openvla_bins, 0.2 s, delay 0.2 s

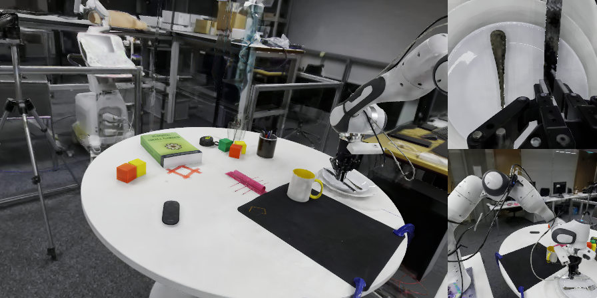R 472 116 1206, -9 93 36, -96 1 -26, 13. Camera 547, 13 -92 -38

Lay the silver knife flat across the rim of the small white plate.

128 128 128 128 128 127 102
